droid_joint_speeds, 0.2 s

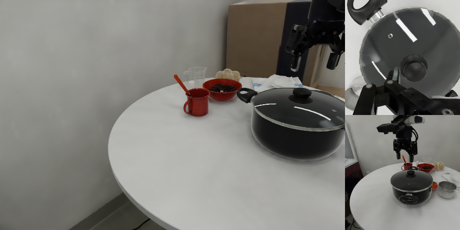R joints -3 2 -12 -133 3 135 1, 498 -123 225, 0 4 -100, 30 95 4, 84. Camera 141 382 418, 82 -31 -49, -39 -92 -7

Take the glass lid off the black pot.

[0.00, 0.17, -0.01, 0.11, -0.02, 0.06, 0.04, 0.00]
